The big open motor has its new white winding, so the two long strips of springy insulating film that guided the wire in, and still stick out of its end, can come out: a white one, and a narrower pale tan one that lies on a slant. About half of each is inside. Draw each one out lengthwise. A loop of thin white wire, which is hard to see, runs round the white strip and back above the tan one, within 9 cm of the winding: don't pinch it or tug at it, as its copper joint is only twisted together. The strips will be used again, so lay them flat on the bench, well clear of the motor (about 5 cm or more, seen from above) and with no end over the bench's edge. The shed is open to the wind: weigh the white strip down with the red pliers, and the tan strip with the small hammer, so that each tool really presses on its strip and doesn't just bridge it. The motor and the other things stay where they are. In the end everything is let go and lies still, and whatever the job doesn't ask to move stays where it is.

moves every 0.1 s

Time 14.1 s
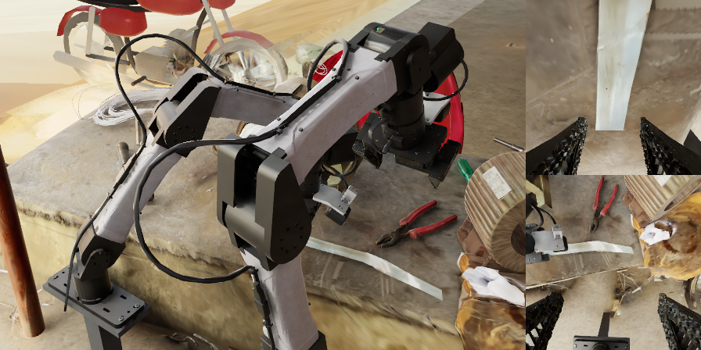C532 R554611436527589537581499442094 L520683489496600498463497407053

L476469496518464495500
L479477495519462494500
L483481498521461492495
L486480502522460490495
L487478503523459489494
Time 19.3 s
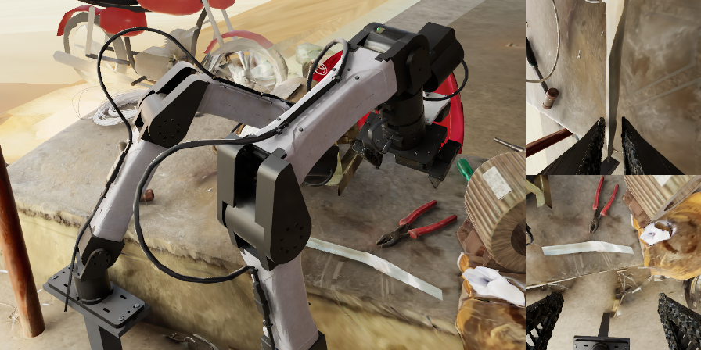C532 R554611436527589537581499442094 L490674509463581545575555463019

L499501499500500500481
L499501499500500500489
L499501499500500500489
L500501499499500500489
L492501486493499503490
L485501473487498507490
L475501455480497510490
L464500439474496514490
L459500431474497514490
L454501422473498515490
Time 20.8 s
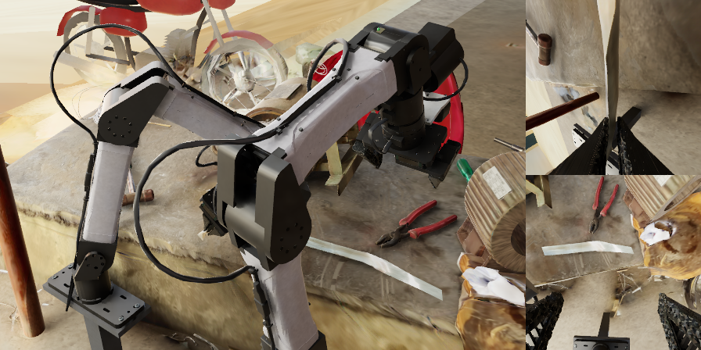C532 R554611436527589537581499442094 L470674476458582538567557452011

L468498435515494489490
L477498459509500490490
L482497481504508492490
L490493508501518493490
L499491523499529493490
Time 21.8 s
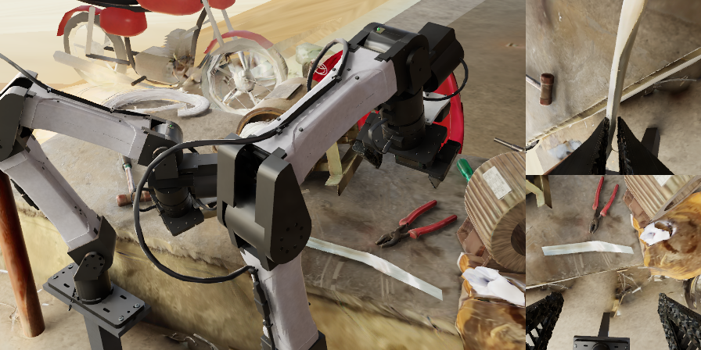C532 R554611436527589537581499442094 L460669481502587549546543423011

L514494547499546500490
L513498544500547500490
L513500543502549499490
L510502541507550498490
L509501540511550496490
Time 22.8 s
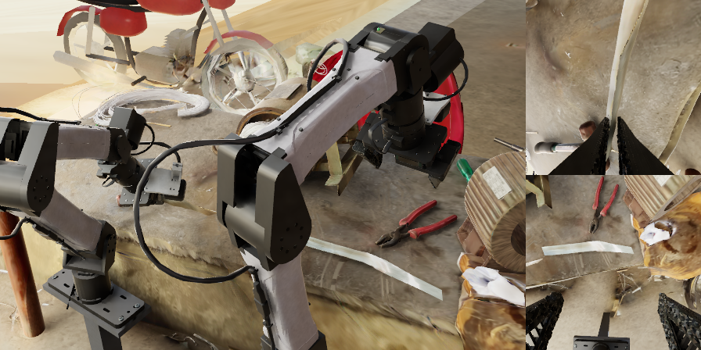C532 R554611436527589537581499442094 L446677508532585542483549415011

L514491521515525493490
L515489516512520494490
L515490513510515494490
L514490510508511494490
L513491509506508494490
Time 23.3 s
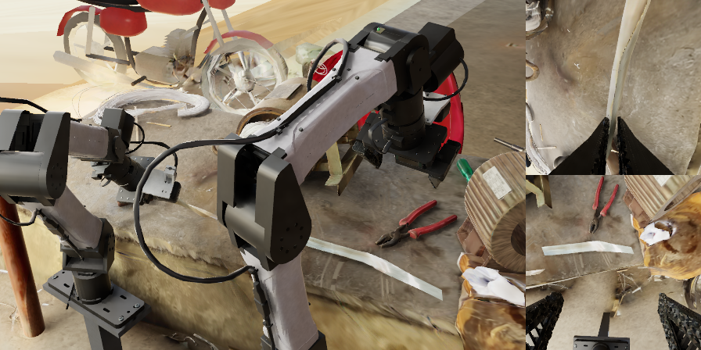C532 R554611436527589537581499442094 L447676511540581544472556422011

L512493508505506494490
L512493507504506494490
L511494507504505494490
L509494506503504495490
L507494504502503497490
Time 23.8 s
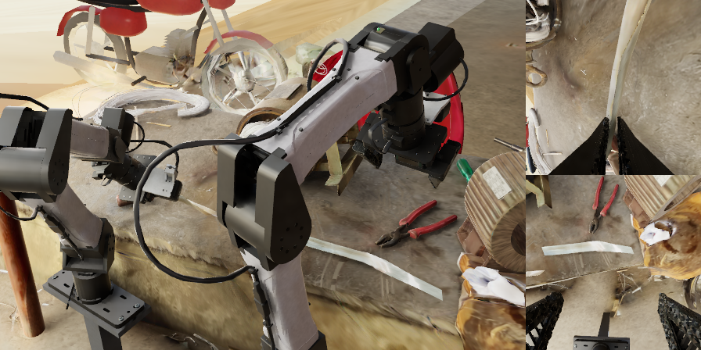C532 R554611436527589537581499442094 L449675512544578544471559425011

L504496502
L502497501
L501497502
L500498502
L500498502
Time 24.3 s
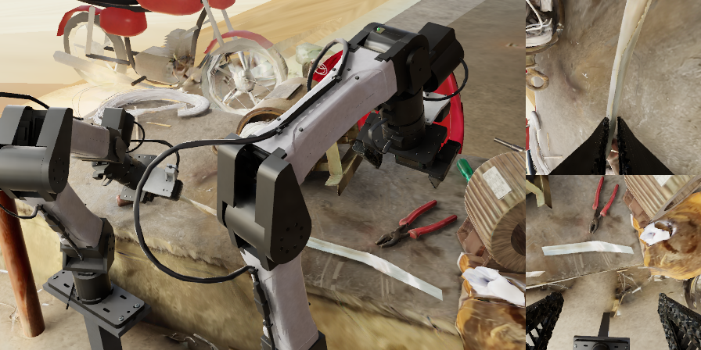C532 R554611436527589537581499442094 L450675512546577543470560425011

L500497502
L500497502
L500497502
L499498502
L499498501
hold
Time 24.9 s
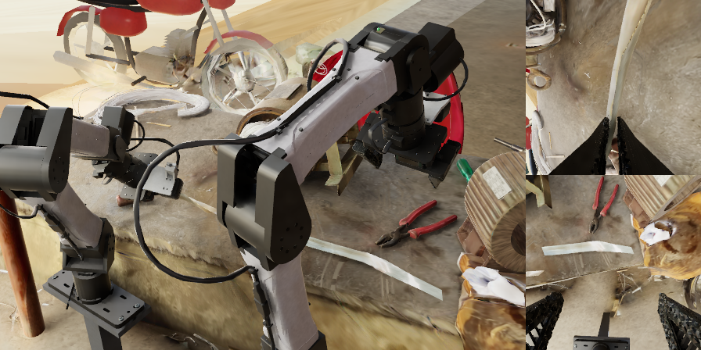C532 R554611436527589537581499442094 L450674513547577544470560426011

hold
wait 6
L496512500503497500490
L494523500506495499490
L493531500507494499490
L493530501506494499490
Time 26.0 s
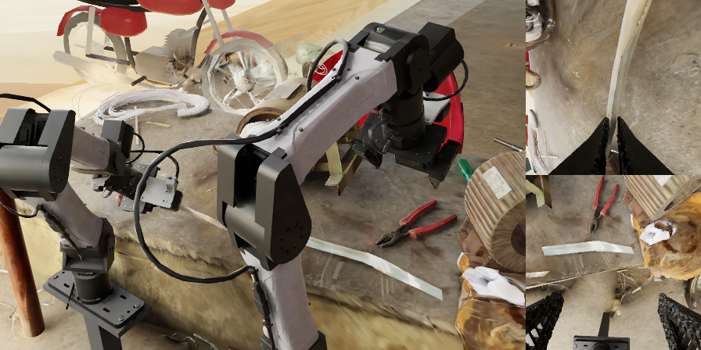C532 R554611436527589537581499442094 L449681511545576546471561427011

L495518508507495499490
L496511509506496498490
L497507507505496498490
L497506504503497498490
L498506500501497498490
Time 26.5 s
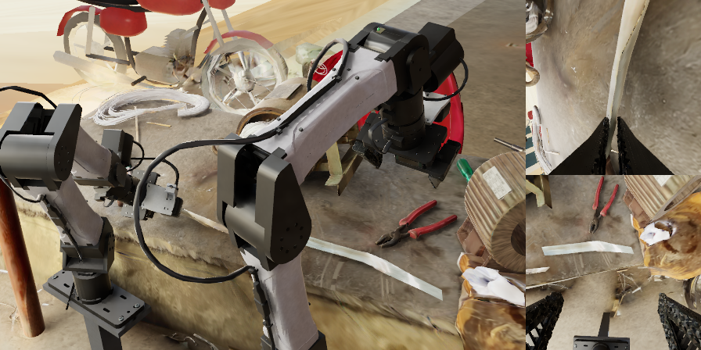C532 R554611436527589537581499442094 L449684514545573551472566430011

L498507498500497498490
L498507497499497499490
L498508496499497499490
L498508496499497499490
L499506497
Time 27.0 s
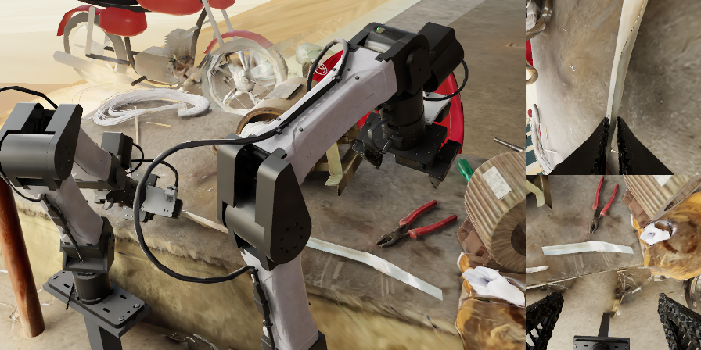C532 R554611436527589537581499442094 L448685513544573552473566430011

L499503499
hold
hold
hold
hold
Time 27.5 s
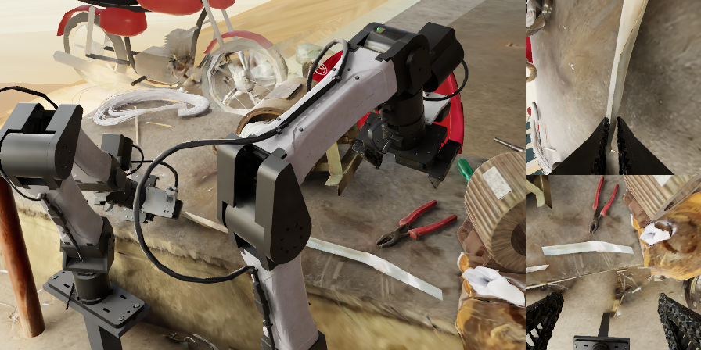C532 R554611436527589537581499442094 L448686513544573552475566429011

L500501499499501500514
L500501499500501500513
L500500499500501500511
hold
hold
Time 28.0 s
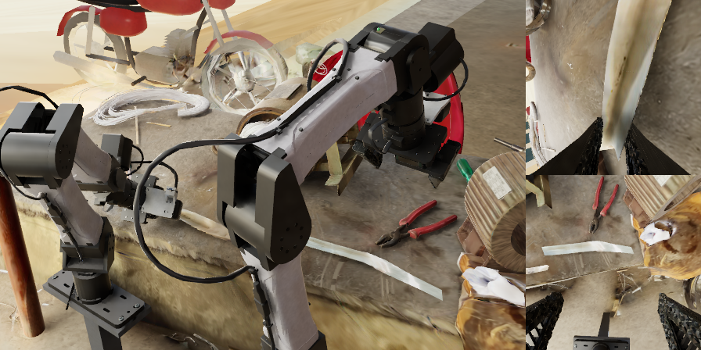C532 R554611436527589537581499442094 L448686513544573552475566429023

hold
L496489493
L492479486
L489471489494490498500
L489470493487481496500
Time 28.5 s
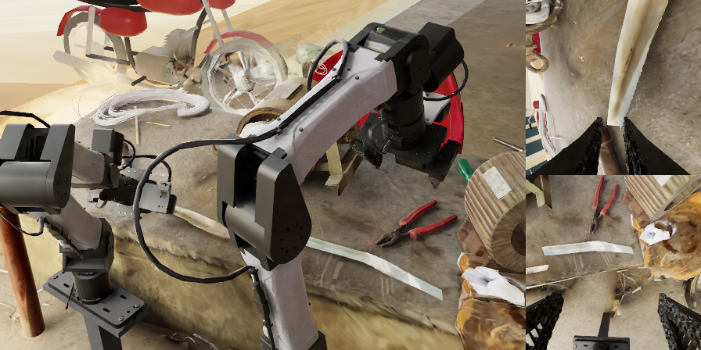C532 R554611436527589537581499442094 L445680512542571556477568430023

L489476503478468493508
L487481509473457492508
L484488512471450492508
L480492514471445492500
L476497513471442493505
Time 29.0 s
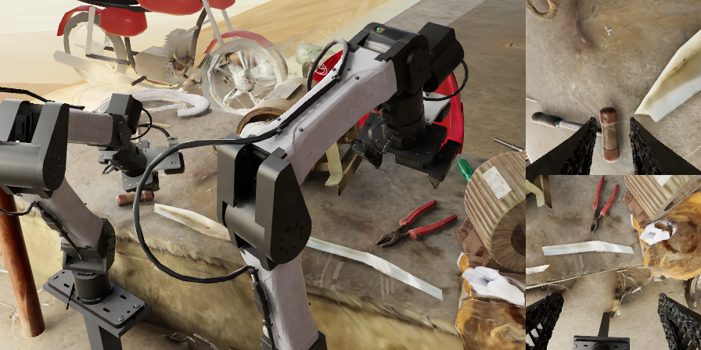C532 R554611436527589537581499442094 L441672520523584548523544413035

L475497513472441493500
L475500512473442494500
L475504510473443494500
L475506508473444495500
L475506507472444495500
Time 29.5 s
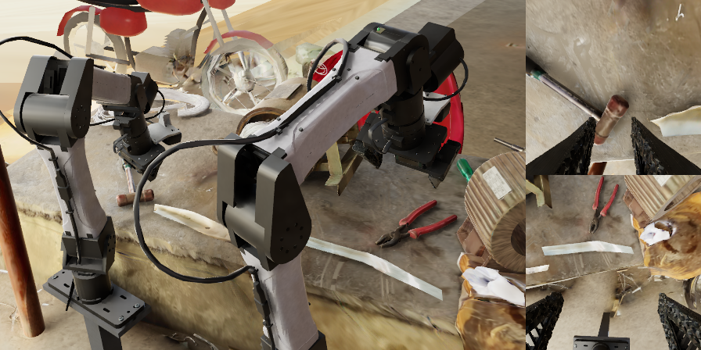C532 R554611436527589537581499442094 L435673528508595530573515433037

L475505506472444495506
L477505504472444495506
L480505499472449496505
L484504495473453496500
L489503491475461495500
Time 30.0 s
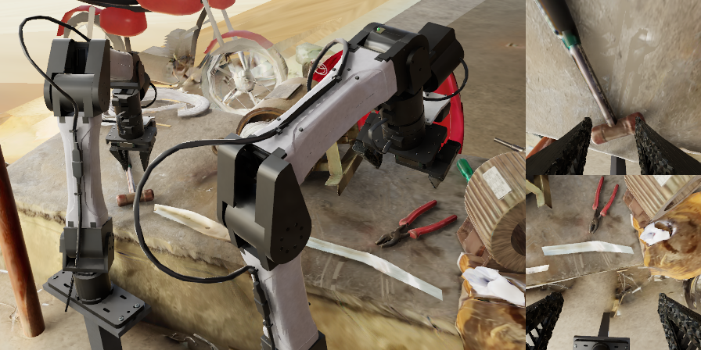C532 R554611436527589537581499442094 L424677539504600504600496494044

L493501488477466496500
L496500486480474496500
L498500485483479497500
L500499484486486498500
L500498485488490499500
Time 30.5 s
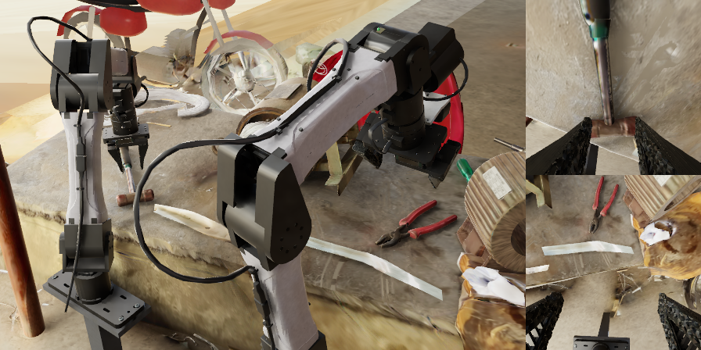C532 R554611436527589537581499442094 L422678539509599493597493522044

L501498487490494499500
L501498488491496500500
L500499488491497500500
L500499488491498500500
L500500488492498500500
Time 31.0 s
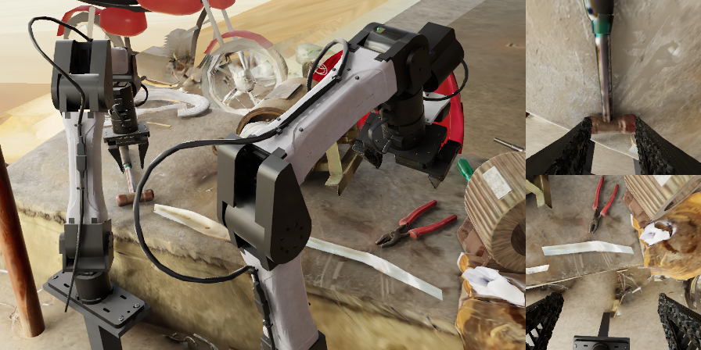C532 R554611436527589537581499442094 L422677539510599490596493526044

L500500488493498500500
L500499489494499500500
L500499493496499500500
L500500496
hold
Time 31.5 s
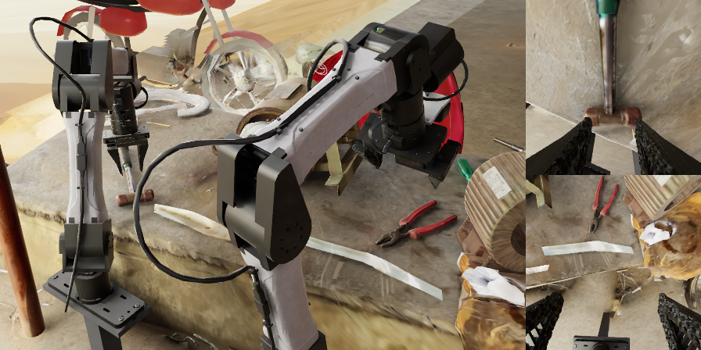C532 R554611436527589537581499442094 L422677535510598485596494528044

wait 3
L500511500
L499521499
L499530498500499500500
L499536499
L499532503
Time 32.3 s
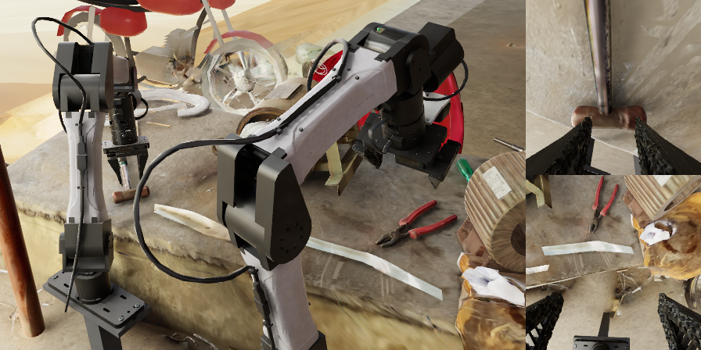C532 R554611436527589537581499442094 L422684533510598481596495529044

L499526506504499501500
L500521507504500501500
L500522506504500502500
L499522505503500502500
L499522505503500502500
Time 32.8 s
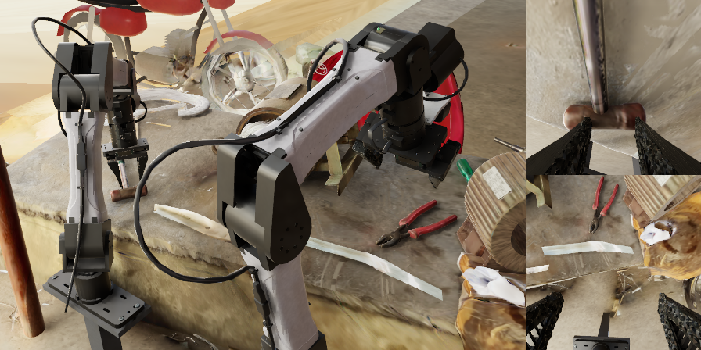C532 R554611436527589537581499442094 L422685533512598482595494530044

L499522505503500502500
L500522505503501502500
L499522505503501502500
L499522505503501502500
L499522505503501502500
L499522505503501502500
L499505505503501502500
L498488505503501502500
L489489513503498502500
L481491522504496503500
L480502519502496502500
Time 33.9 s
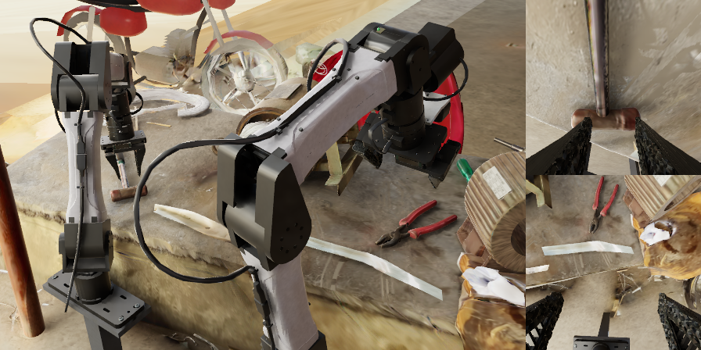C532 R554611436527589537581499442094 L420682537512598486595493531044

L484515510499497502500
L492521501498499502500
L497520502
L497517503502501502500
L497518503502501502500
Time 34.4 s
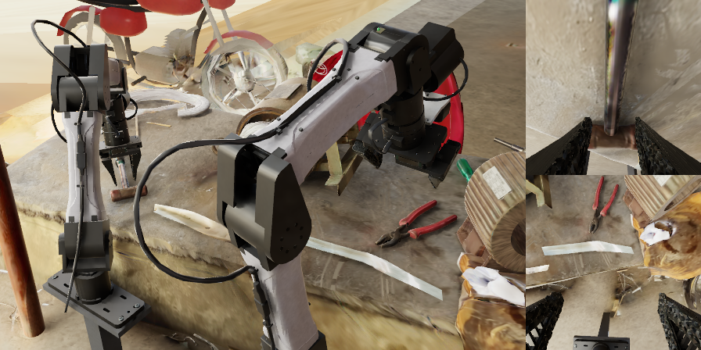C532 R554611436527589537581499442094 L417687539513598484593493535044

L497516503501501502500
L497514503501501502500
L497511503502501502500
L497508503502501503500
L497507502502501503500
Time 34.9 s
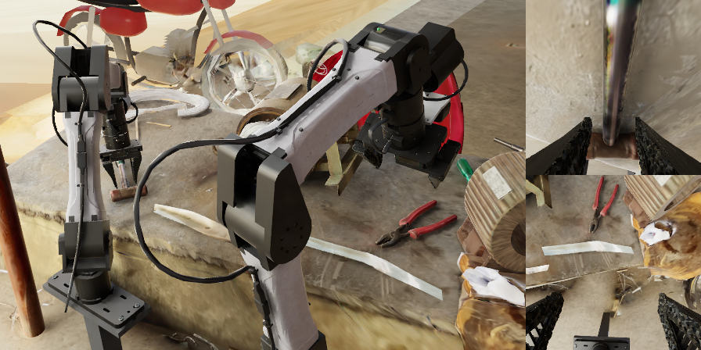C532 R554611436527589537581499442094 L417689539513598484593493535044

L497507502502501502500
L498507502
L498505502
L498503502
L498501502
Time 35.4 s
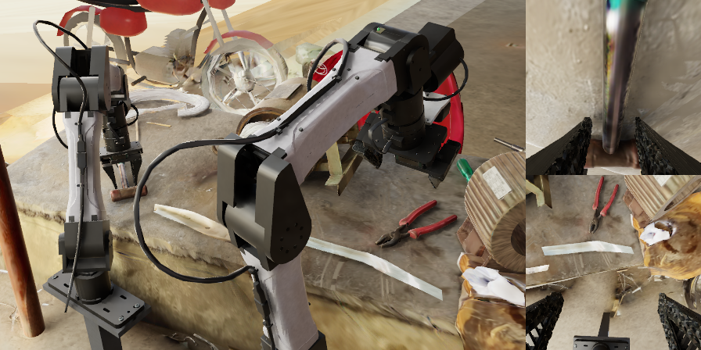C532 R554611436527589537581499442094 L416690539512598485593493535044

hold
hold
hold
hold
hold
L501499499499501500460
